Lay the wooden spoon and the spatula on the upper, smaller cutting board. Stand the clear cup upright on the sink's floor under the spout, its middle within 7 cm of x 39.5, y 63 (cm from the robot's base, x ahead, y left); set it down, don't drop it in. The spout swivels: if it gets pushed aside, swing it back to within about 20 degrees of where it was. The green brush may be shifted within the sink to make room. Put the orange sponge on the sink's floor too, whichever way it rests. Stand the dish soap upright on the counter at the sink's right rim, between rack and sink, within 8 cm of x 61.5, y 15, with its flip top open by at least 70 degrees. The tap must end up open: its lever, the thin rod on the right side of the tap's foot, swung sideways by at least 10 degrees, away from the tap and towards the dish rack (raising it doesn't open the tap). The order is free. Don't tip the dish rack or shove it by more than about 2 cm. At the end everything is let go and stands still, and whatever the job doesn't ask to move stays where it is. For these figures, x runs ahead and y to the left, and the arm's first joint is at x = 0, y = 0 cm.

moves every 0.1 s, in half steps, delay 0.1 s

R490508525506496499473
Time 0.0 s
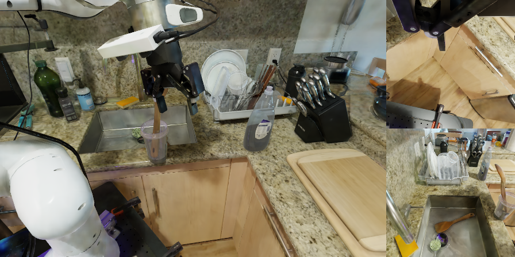C535 R493566351520597484419525553088e393518280

R478518547512490498473
R459534591525482498476
R444546623535476497486
R430554643541472498500
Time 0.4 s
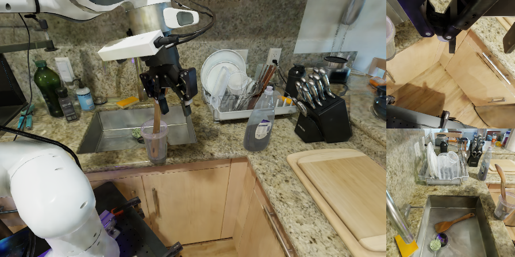C535 R490569358520597491416522549063e394519279

R425558650545472499500
R423558652547470499500
R423558652546470501500
R426556648544468503500
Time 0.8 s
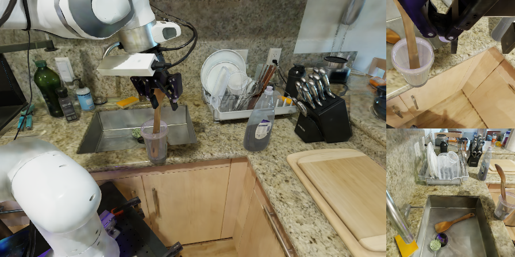C535 R478578384519597518408512536061e399520272

R426556644544468505500
R437548628538470506500
R447544613531472507500
R464532583523478508500
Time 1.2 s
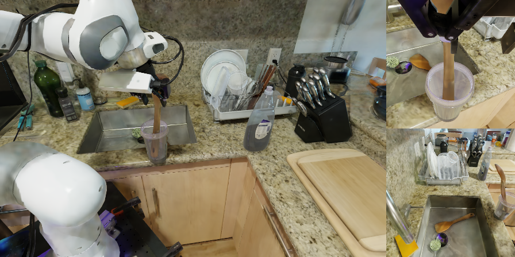C535 R468585401514592537403505525061e407519270

R478522563517484507500
R492512539512490504500
R498504524508492501500
R502498514506494501500
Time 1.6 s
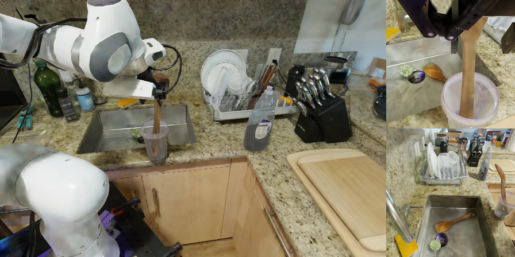C535 R464589410509589544402501519061e413515272

R500496510506496501500
R501496508506496501500
R501496508506496501500
R501498506
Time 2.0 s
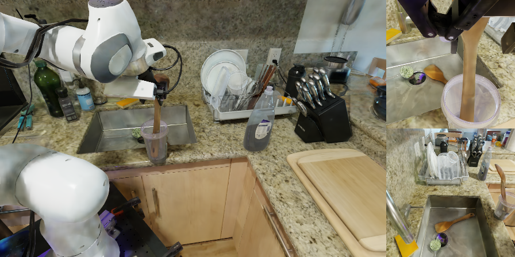C535 R465589411509589545402501518061e413515273

hold
hold
hold
hold
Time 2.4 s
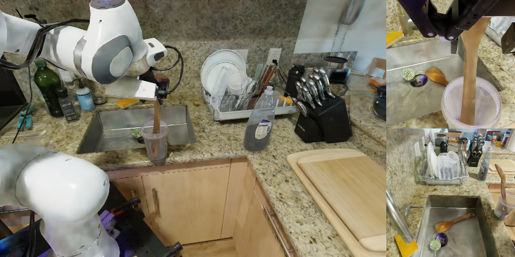C535 R465588411508588547401500517061e414514273

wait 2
R502526514
R503552531
R504574541
R505586545
